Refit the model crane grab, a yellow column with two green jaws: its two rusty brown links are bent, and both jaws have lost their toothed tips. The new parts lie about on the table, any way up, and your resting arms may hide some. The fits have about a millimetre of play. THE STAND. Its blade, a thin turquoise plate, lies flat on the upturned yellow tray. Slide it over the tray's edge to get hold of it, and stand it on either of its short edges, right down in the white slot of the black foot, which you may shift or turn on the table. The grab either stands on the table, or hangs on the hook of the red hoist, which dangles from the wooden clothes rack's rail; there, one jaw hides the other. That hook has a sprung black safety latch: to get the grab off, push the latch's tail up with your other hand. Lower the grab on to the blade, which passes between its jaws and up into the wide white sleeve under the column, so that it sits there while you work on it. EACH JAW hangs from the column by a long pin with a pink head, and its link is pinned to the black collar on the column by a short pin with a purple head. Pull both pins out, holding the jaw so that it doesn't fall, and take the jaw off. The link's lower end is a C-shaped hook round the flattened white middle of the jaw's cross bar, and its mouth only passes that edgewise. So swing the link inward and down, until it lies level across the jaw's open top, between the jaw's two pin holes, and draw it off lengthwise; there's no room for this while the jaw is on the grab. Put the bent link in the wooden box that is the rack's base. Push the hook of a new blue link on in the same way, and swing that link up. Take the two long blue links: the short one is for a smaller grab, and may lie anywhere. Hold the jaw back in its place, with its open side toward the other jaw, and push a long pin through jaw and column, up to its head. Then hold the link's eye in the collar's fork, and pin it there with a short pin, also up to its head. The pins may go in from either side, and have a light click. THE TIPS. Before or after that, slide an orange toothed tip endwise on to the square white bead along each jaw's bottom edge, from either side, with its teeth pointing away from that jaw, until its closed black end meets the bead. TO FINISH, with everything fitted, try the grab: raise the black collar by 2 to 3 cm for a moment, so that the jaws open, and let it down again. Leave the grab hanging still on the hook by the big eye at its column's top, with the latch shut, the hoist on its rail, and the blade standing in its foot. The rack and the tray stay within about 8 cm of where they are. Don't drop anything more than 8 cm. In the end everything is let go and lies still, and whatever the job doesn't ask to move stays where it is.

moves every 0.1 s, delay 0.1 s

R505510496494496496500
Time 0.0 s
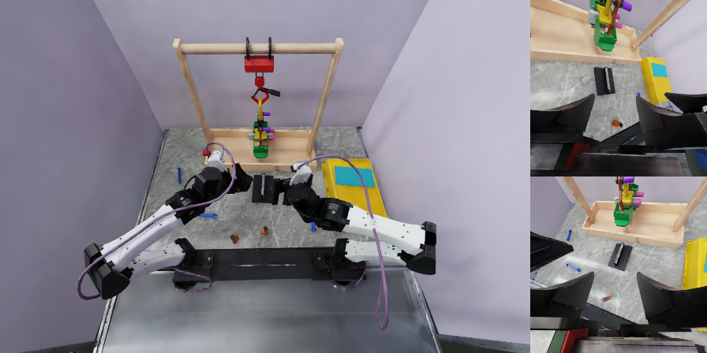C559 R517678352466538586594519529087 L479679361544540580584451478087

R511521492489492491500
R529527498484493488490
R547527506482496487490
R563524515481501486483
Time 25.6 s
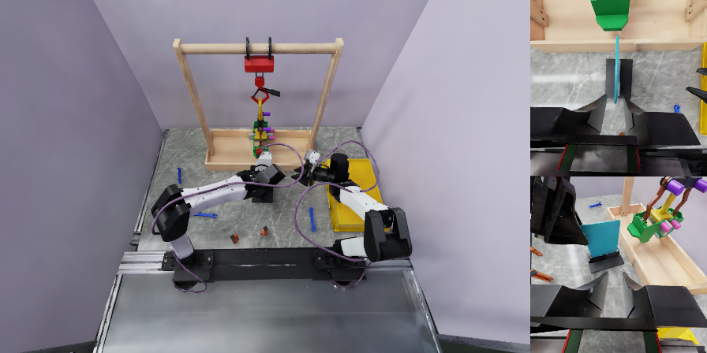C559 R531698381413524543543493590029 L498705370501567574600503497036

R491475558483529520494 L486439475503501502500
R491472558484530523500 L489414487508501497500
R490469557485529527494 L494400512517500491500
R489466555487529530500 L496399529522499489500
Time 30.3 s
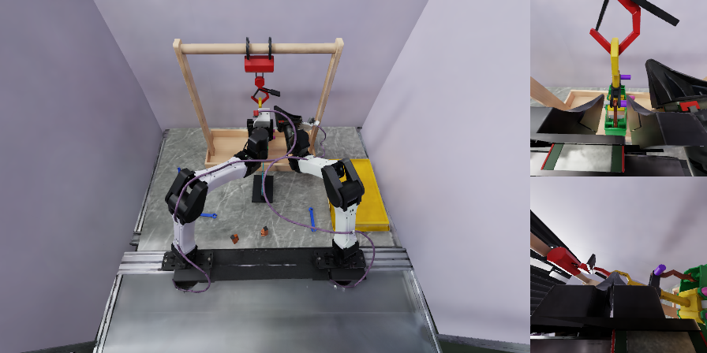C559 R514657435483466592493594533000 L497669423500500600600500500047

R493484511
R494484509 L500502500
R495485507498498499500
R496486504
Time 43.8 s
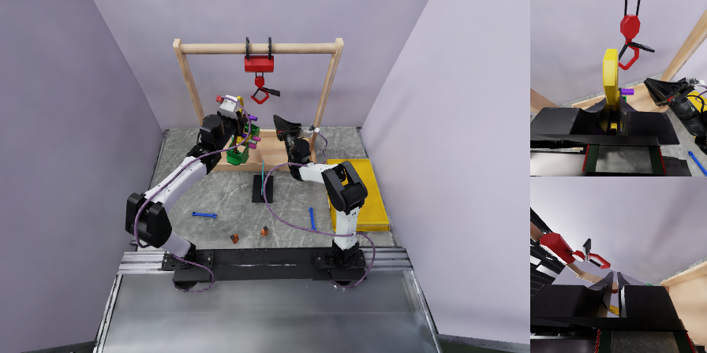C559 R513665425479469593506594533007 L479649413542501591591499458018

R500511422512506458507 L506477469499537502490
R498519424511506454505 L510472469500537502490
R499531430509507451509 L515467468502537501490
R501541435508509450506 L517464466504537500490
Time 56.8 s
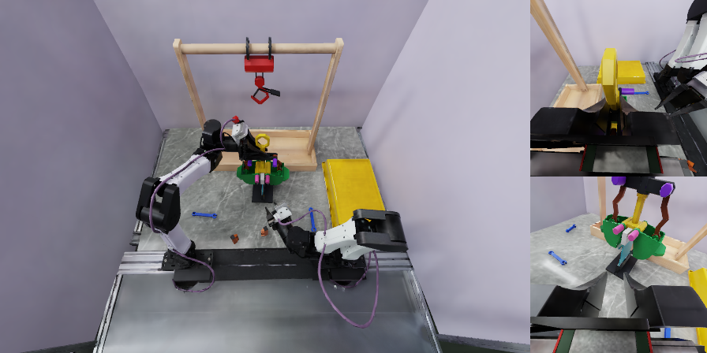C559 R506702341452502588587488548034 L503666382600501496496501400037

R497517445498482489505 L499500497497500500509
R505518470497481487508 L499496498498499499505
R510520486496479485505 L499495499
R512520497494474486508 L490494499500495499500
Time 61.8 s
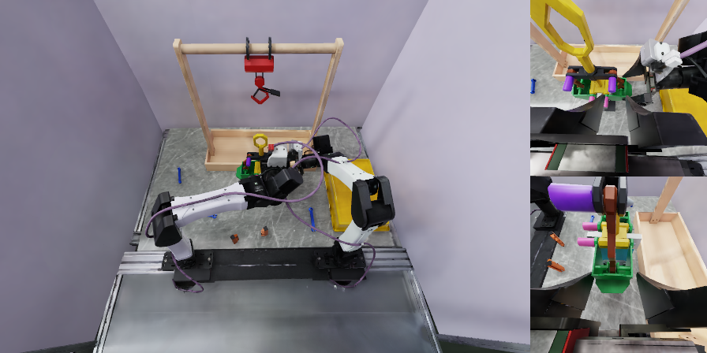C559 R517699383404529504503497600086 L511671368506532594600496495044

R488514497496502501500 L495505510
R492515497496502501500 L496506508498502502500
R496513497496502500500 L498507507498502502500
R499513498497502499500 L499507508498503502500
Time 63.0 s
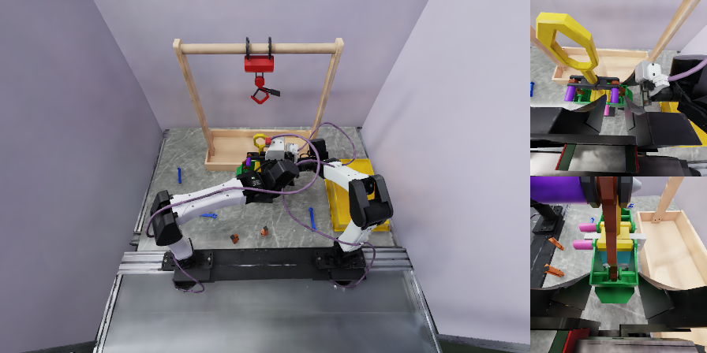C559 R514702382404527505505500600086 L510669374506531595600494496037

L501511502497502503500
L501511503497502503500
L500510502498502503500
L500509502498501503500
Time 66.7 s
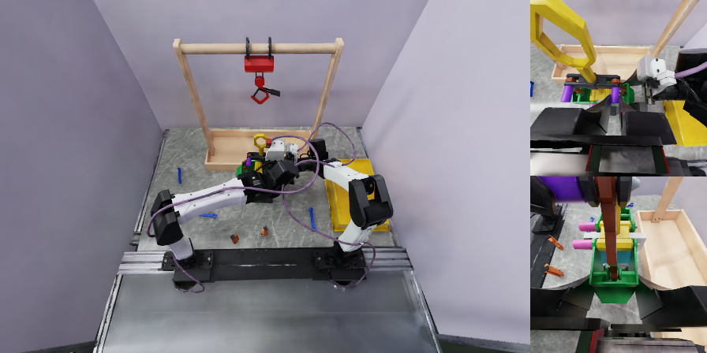C559 R514703382404528505505500600070 L510673374506534594600495495016

L495501480
L495501478
L495501479500498503490
L495501485
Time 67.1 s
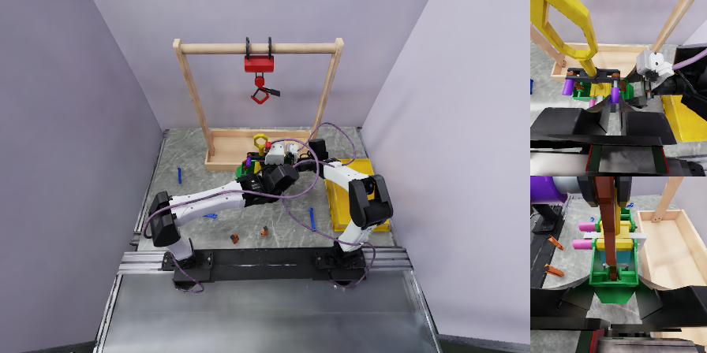C559 R514703382404528505505500600070 L509673370507534594600495495016

L496501487
L496500488
L497499488500499501490
L497498488
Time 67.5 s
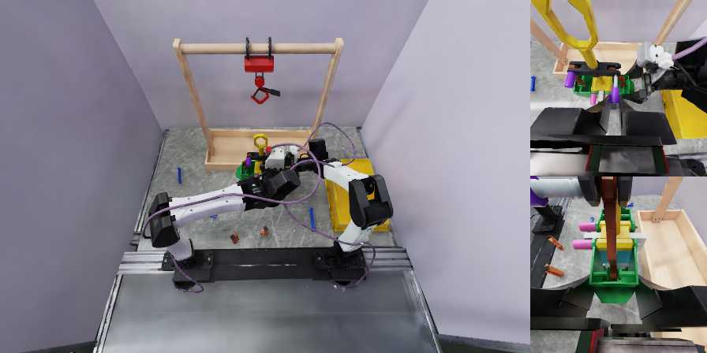C559 R514703382404528505505500600070 L509673366506534594600496495016

L497496489
L496495492
L496495495
L496495497
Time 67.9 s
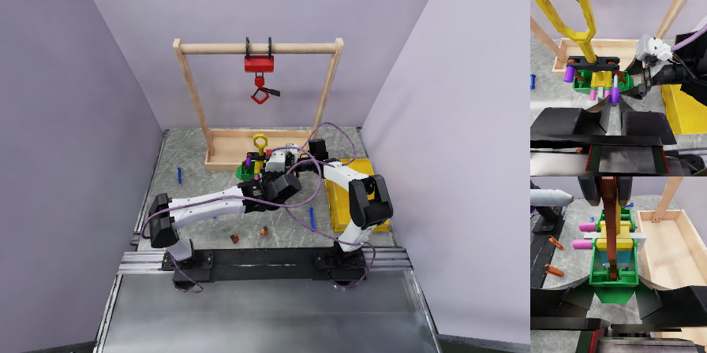C559 R514703382404528505505500600070 L510674364507535593600496495016

L496495498
L497495498
L497495498
L498495498
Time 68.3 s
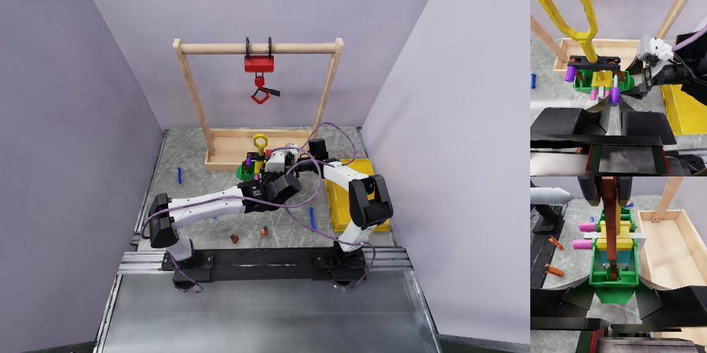C559 R514703382404528505505500600070 L509674363506535593600496495016

L498495499
L499496500
L500496501
L501497501
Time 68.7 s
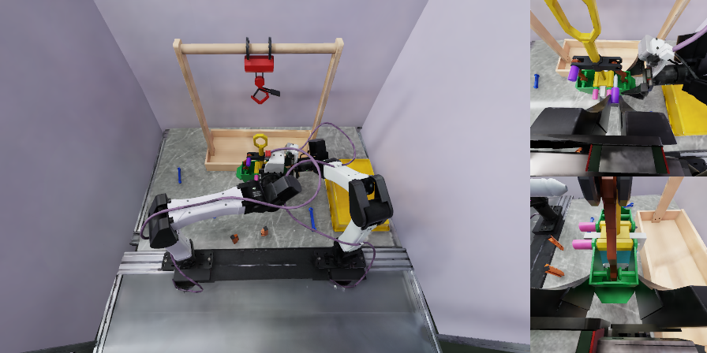C559 R514703382404528505505500600070 L508673363505534594600497496016

L501498501
L502498501
L502498501
L501499501
hold
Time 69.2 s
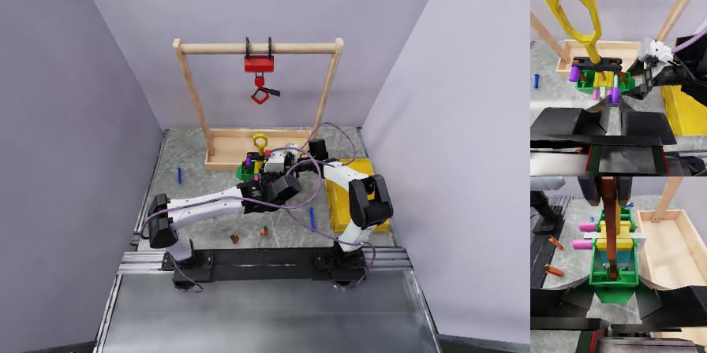C559 R514703382404528505505500600070 L508672363505534594600496496016

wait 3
L501502499
L501502500
L501502500
hold
hold
L501502499
L504508496499500498490
L506514493498499496490
L514532482497500496490
L521551473495501498490
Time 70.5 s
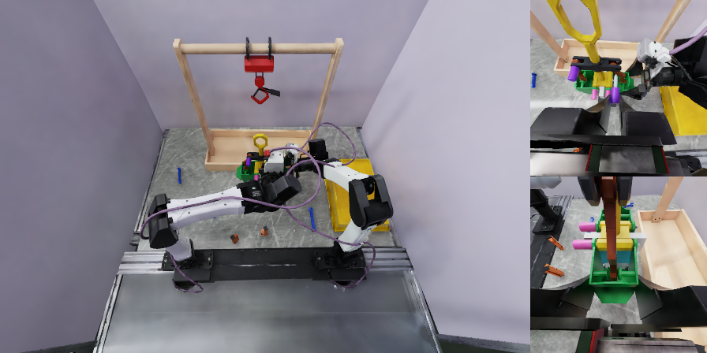C559 R514703382404528505505500600070 L509672362505534594600493497016

L528569465494503502490
L533579464493503503490
L534583468493503504490
L534581471494504503490
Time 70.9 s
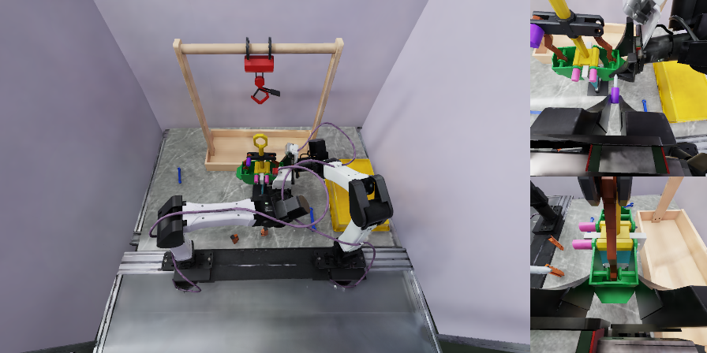C559 R514703382404528505505500600070 L518688352510539591599492492016

L534580481494504502490
L534581488494504501490
L528583497494503503490
L522585502494502505490
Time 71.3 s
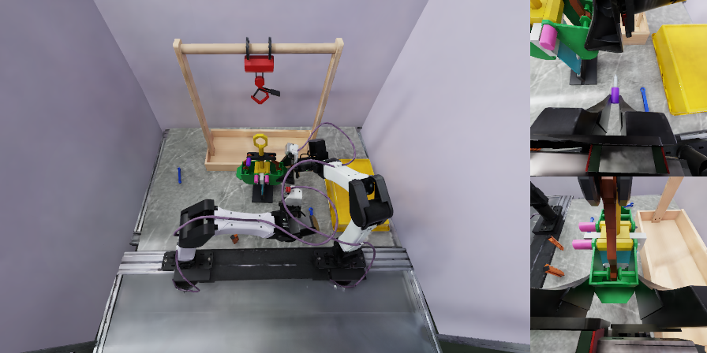C559 R514703382404528505505500600070 L528710346513543589599494489016

L513576503495501505490
L506566501496501505490
L501549501497501503490
L498538502497500502490
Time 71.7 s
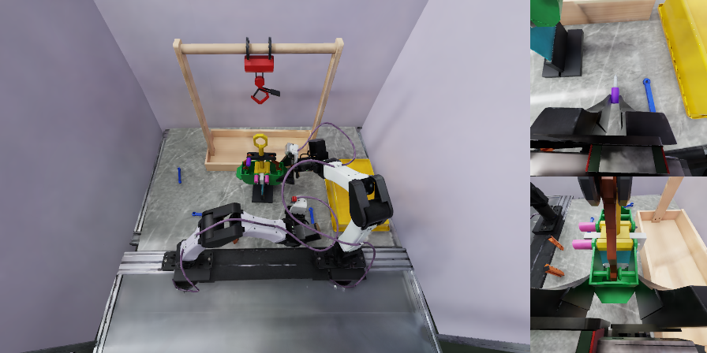C559 R514703382404528505505500600070 L533729346512546588599498487016

L496528502498500503490
L495523502498500503490
L493520501498500504490
L492518501498500505490
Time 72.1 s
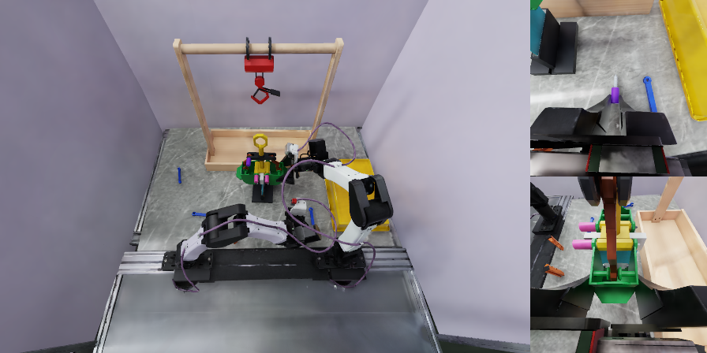C559 R514703382404528505505500600070 L535733346513546588599496487016

L491519501498500505490
L491519501498500506490
L491518500498500505490
L494513500498501504490
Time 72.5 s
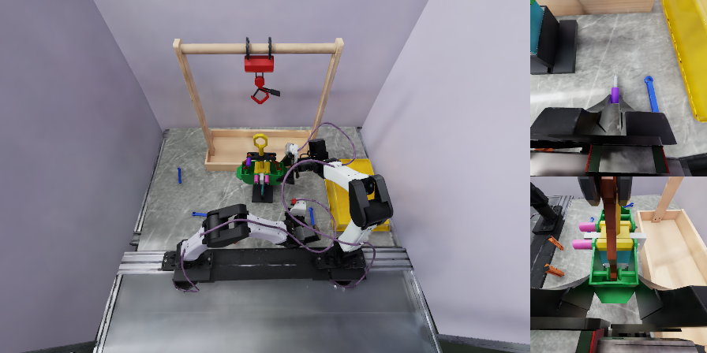C559 R514703382404528505505500600070 L534735346512547588599497488016

L496506499498501502490
hold
hold
hold
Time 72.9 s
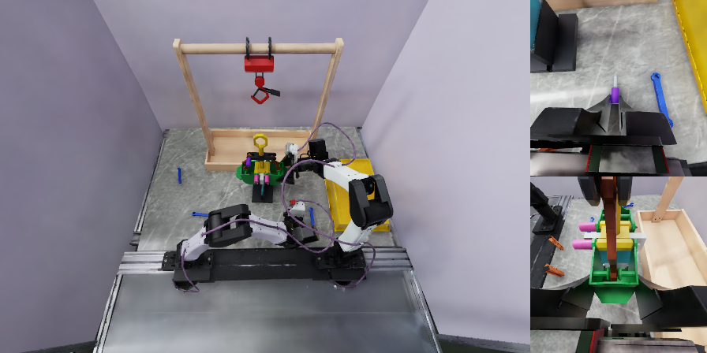C559 R514703382404528505505500600070 L532738346511548587599499488016

hold
hold
hold
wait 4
L501499499500500500520
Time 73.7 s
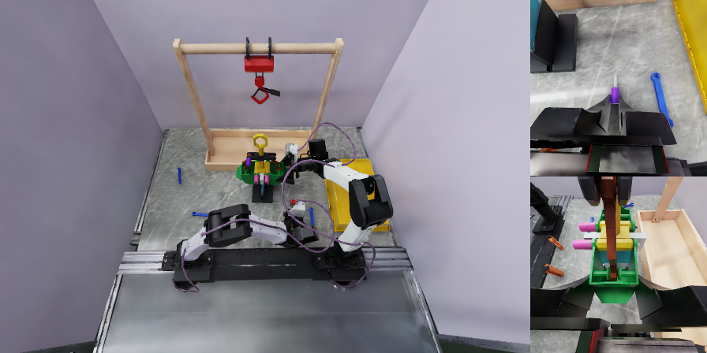C559 R514703382404528505505500600070 L532738346511548587599500487016

L501499499500500500520
L500499499500500500518
L499497501
L499497501
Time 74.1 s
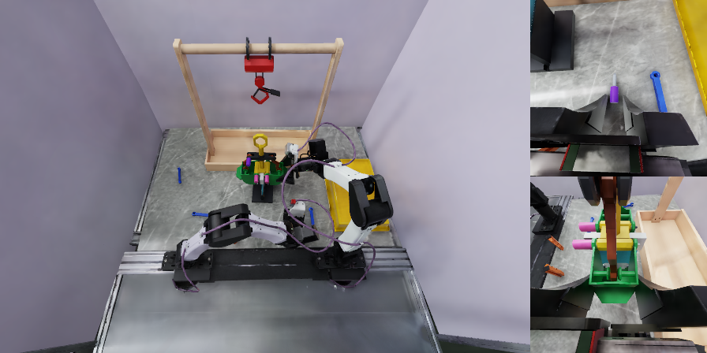C559 R514703382404528505505500600070 L533739346512550586599499486034

L499497501
L499497501
L496498501502499502500
L494499501501499504500
L488489501502499508500
L483480502503500512500
L476461506507500519500
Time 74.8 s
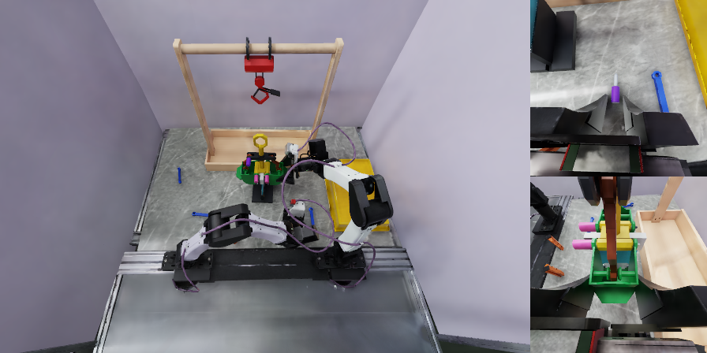C559 R514703382404528505505500600070 L531739346511550586599502487034

L472443511510501525500
L471427519515502531500
L468418524518502535500
L464419528519502539506
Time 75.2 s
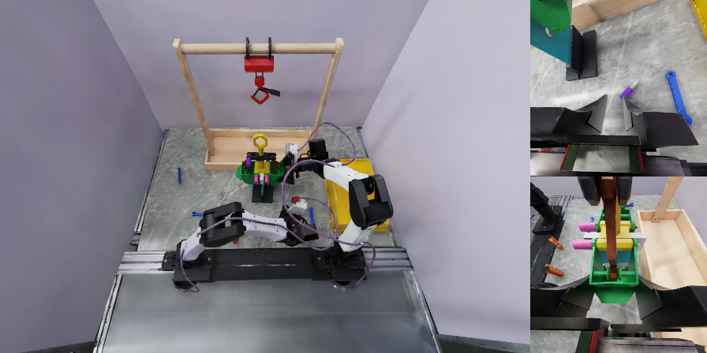C559 R514703382404528505505500600070 L525731347503549587597521485034

L461423528519502541506
L461431525517501539507
L464435522516501535500
L470441519514501529500
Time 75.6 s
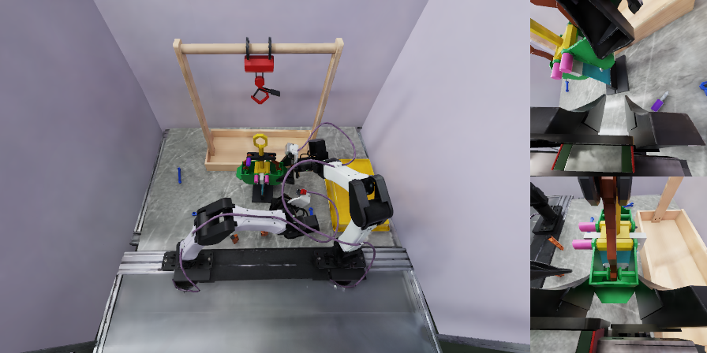C559 R514703382404528505505500600070 L515713354491535593583555488040

L474446517513501525500
L479457513511500520500
L483468509509500516500
L490479506508500510500
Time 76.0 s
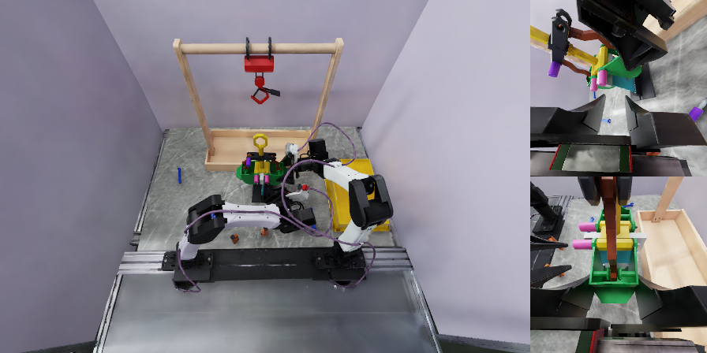C559 R514703382404528505505500600070 L507699359485523596565575492041

L494486504506500506500
L497487503506499502500
L500486503506499499500
L500486503506499498500
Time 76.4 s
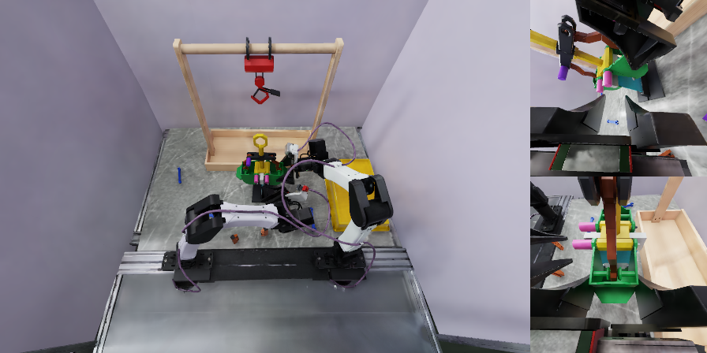C559 R514703382404528505505500600070 L505698359484521597558581492041

L500487503505499498500
L500488503505499498500
L499491502503499498500
L500496501
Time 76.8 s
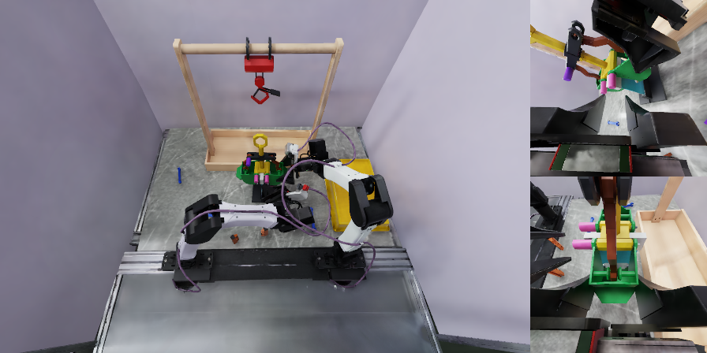C559 R514703382404528505505500600070 L505695360484518597559581495041

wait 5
L501501501
L501500503
L500500505500500499500
L500499506
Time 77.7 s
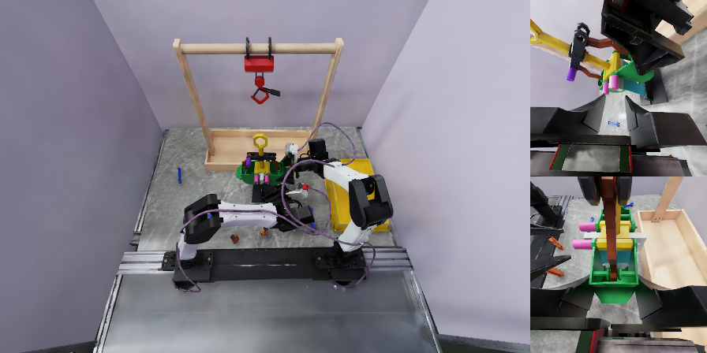C559 R514703382404528505505500600070 L505694360484516597560580497041

L499500506
L499500505
L499500505
L500501506
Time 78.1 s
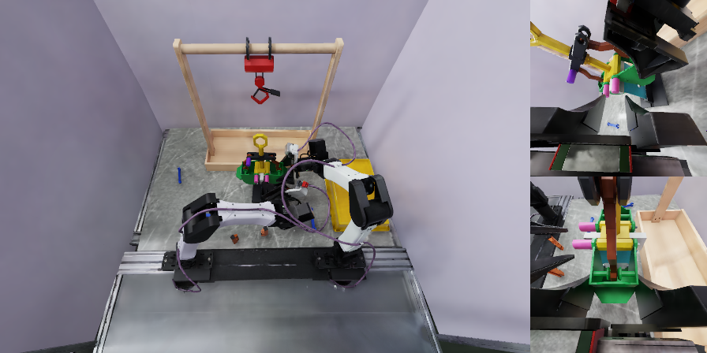C559 R514703382404528505505500600070 L505693362483515597561579498041

L500501506
L500502507
L501502507
L501502507
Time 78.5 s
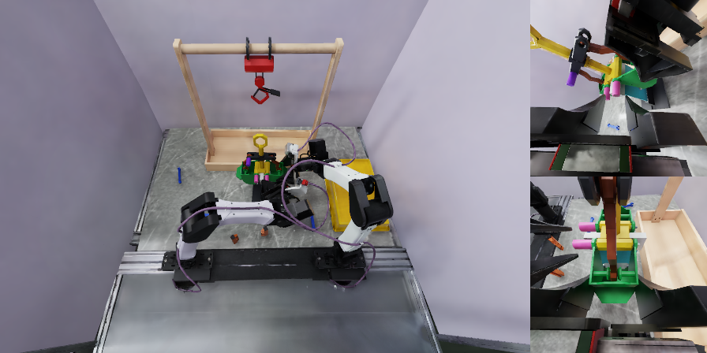C559 R514703382404528505505500600070 L504693364483515597560580499041

L502502507
L502503506
L502503507
L502503507
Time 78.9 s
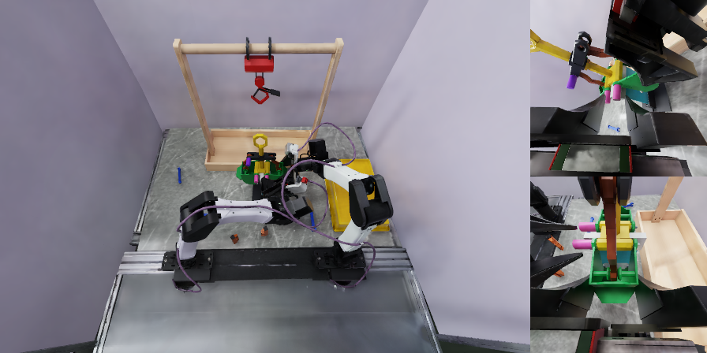C559 R514703382404528505505500600070 L504693367482514597560580500041

L502504507498502500495
L502504507498502499495
L503504505498503499500
L503505503498503499500
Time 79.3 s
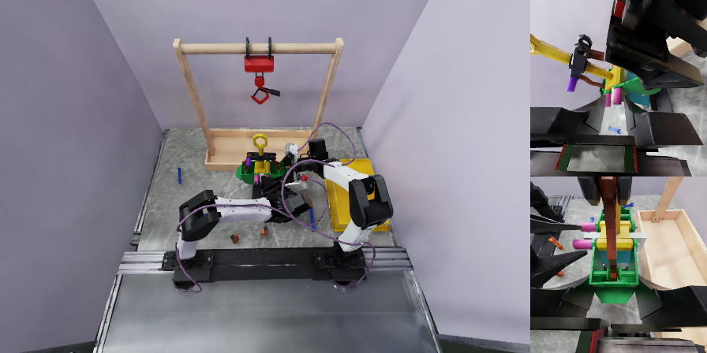C559 R514703382404528505505500600070 L504693369481513597560580501038

L504504501497503499500
L504503500497503499500
L504503500497503499500
L504503500497503499500
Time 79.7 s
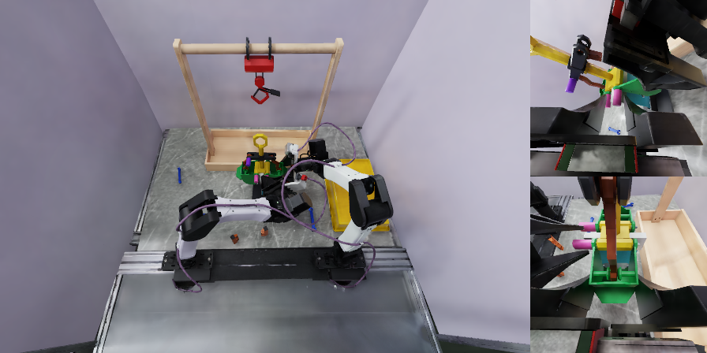C559 R514703382404528505505500600070 L504693369481513597559581501037

L503503500497503499500
L503502500498502499500
L502502500
L500503500
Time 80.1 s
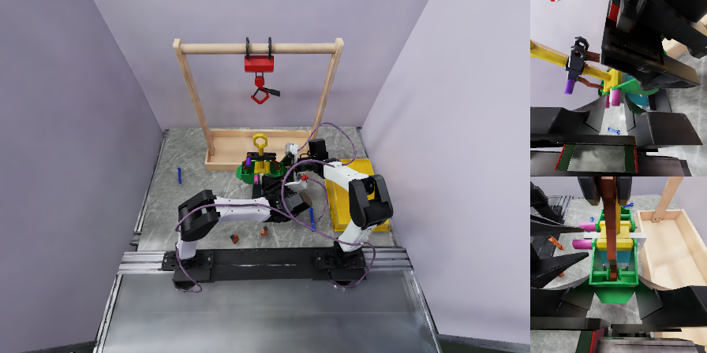C559 R514703382404528505505500600070 L505693369483515597560580498037

L500502500
hold
hold
hold
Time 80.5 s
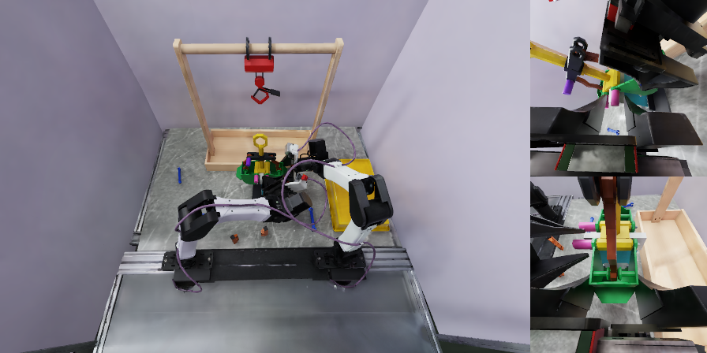C559 R514703382404528505505500600070 L505693369484516597560580497037

L499501500500500500463
L499501500500500500463
L498501500500499501476
L498501500500499501485
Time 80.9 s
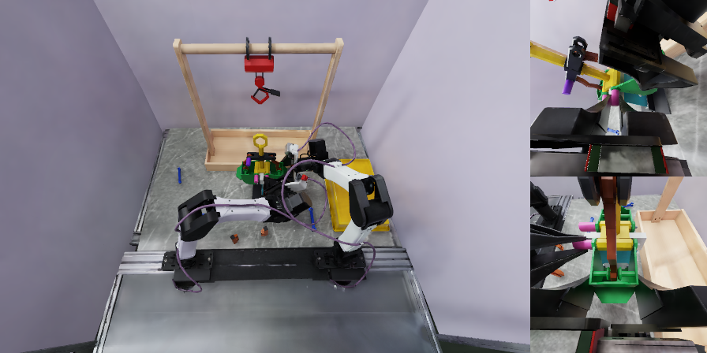C559 R514703382404528505505500600070 L505694369484516597561580497016

L498501498500499501485
L498501497500499502485
L498501495
L498501494
L498501492
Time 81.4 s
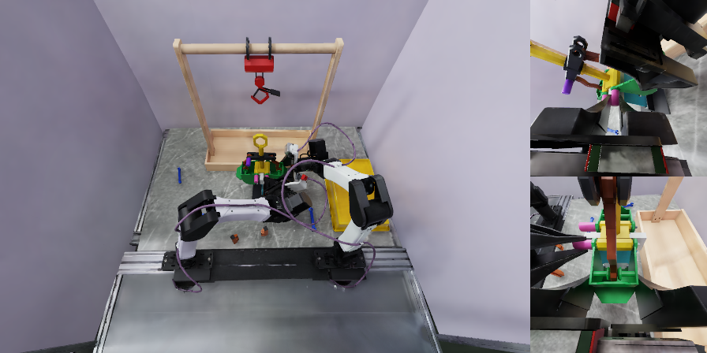C559 R514703382404528505505500600070 L505694369484516597562579497016

L498501491499500503490
L498503489499499501490
L499505488499500499490
L501505485498500490490
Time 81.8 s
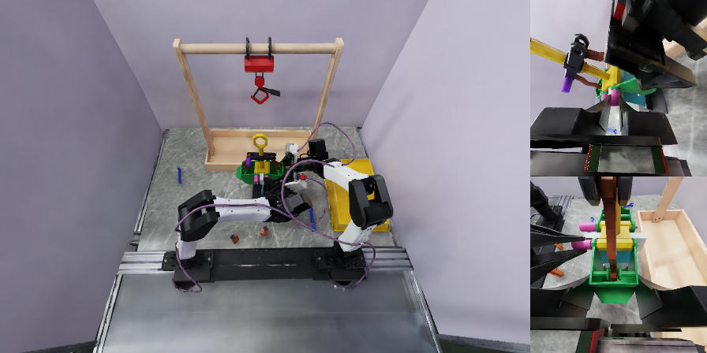C559 R514703382404528505505500600070 L505694368484517597564577498016

L502506484498500482490
L503504480498500471490
L503502476497501464490
L503501475497501459490
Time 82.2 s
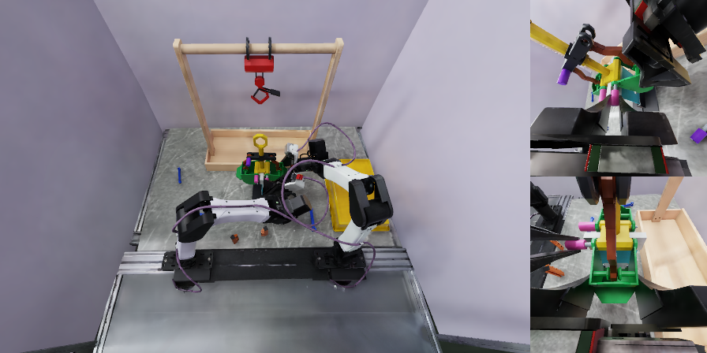C559 R514703382404528505505500600070 L504694366485519597577564499016

L503500473497502456490
L502500475498501457490
L500499477499500459490
L497499478499500464490
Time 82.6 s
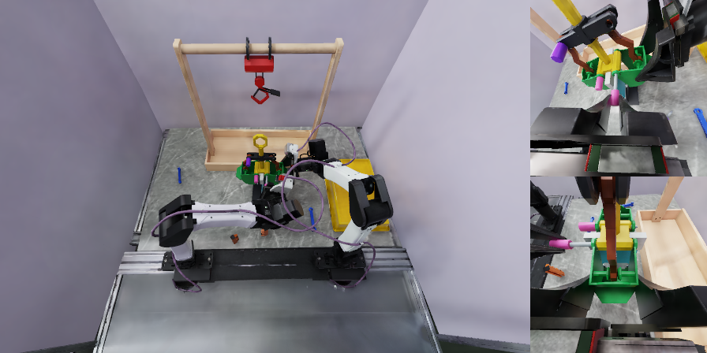C559 R514703381404528505505500600070 L503693359496526596595530496016

L494499480500499469490
L495499480500498478490
L496499481501498487490
L498499481502497494490
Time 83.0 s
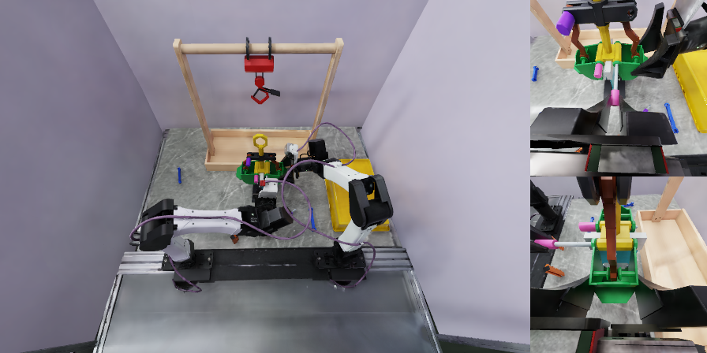C559 R514703382404528505505500600070 L502693352505528596600501495016

L498498481502498497490
L498497486502498499490
L499494493503498499490
L500491499504497499490
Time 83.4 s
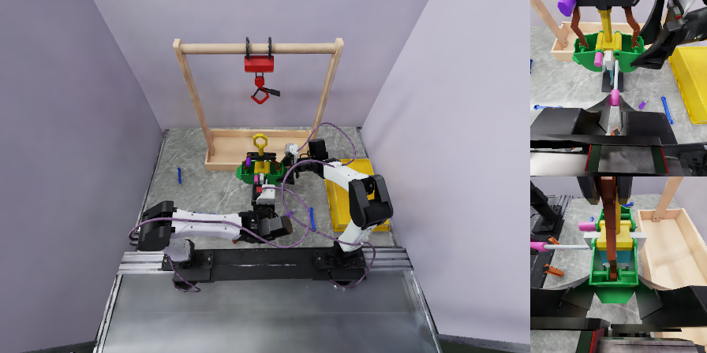C559 R514703382404528505505500600070 L502695347506530595600497494016

L502490501505497499490
L502490501505498499490
L503489501505498499490
L503492500504499500490
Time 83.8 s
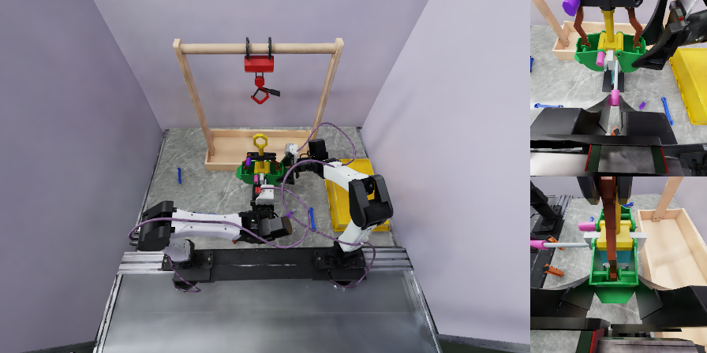C559 R514703382404528505505500600070 L501695346505529595600496496016

L503495500
hold
L500504501
L500505500
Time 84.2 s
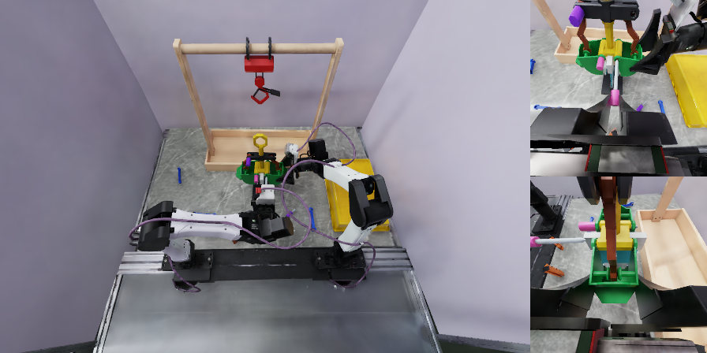C559 R514703382404528505505500600070 L502692347504526596600495497016

L500503500
hold
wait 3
R507500496500499500490 L491496499499499505490
R514501493499497500490 L482491498498499510490
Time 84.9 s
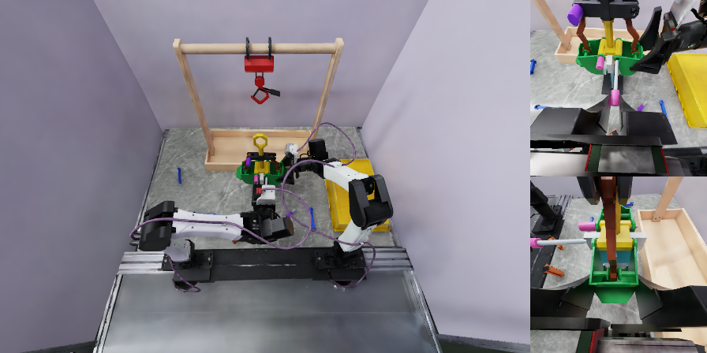C559 R514703382404528505505500600070 L502693347504526596600497497016

R520501492498497500490 L476470497498498509490
R524500491497498500490 L473451497499498506490
R523497492497499501490 L467435496499498502490
R521494494497499501490 L460427495
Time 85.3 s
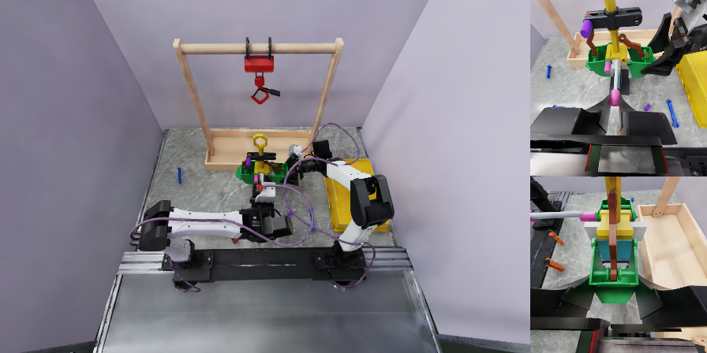C559 R519705381405529505505501600070 L498686346501528596600505498016

R516485496 L452431494497498498490
R512478497499499501490 L447440493495498498490
R506473496 L443459494491497499490
R503471495 L442475494488497500490
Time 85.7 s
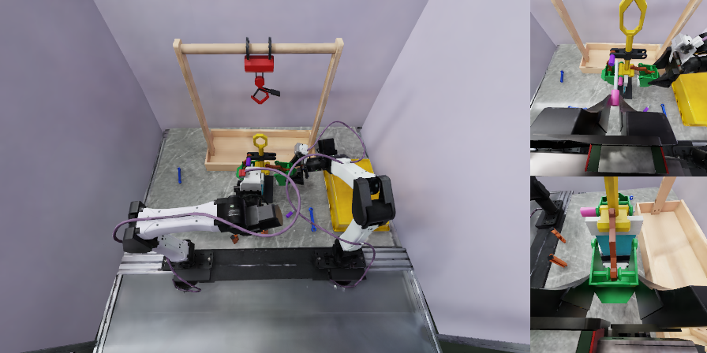C559 R524703382405530505506502600070 L488664345501528596600500499016

R501470495 L441493496483497499490
R499469495 L442504498480497498490
R498471493 L444515499477498497490
R497471491497499501490 L447523500476499498490
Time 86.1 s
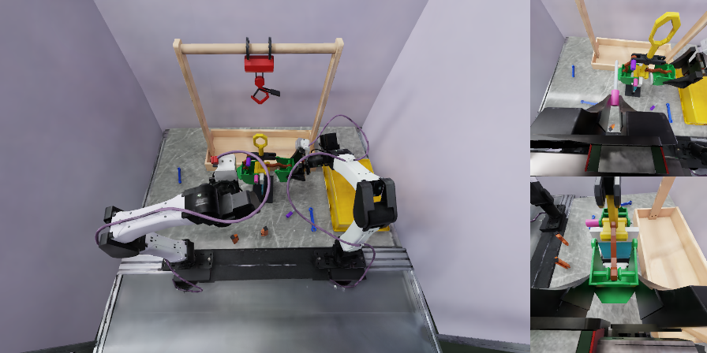C559 R524695382405530505506501600070 L471658346496538592600496506016

R498469490496499501490 L448534502475499498490
R499469489495499500490 L452540506476499497490
R502467489495499499490 L460542504479500494490
R506467489496499498490 L467540501482503491490
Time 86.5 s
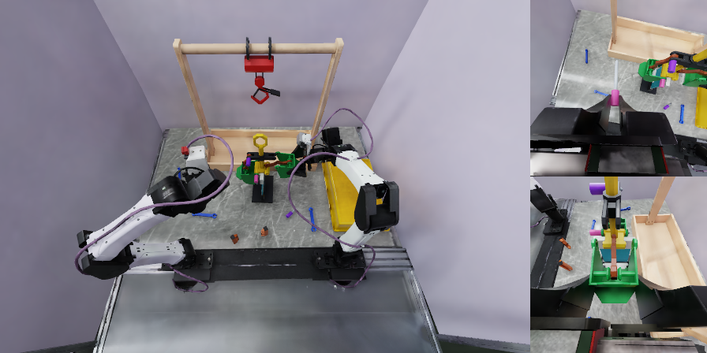C559 R524687382405529506506499600070 L448665349485556582598497520016

R513473490496499495490 L478537497488508488490
R519479492497500492490 L484533497493510486490
R525488493497500489490 L490529497499512485490
R530498494495501486490 L494525499503513485490
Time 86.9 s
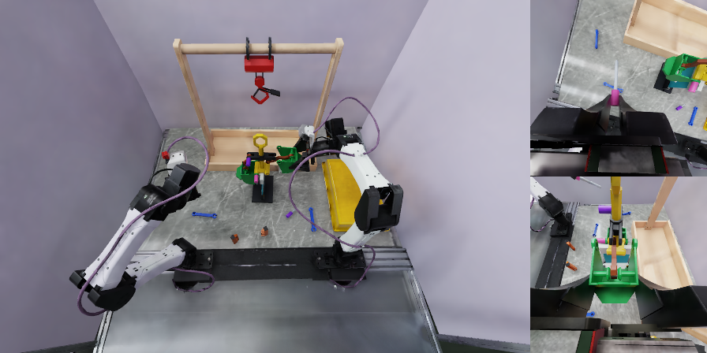C559 R525678381405531504504498600070 L434676347483567572596494528016

R530506495494501485490 L497521503508514487490
R529509494493501485490 L498518506511515490490
R522511493492501488490 L497514509516515494490
R515511493493500492490 L494510511519514498490
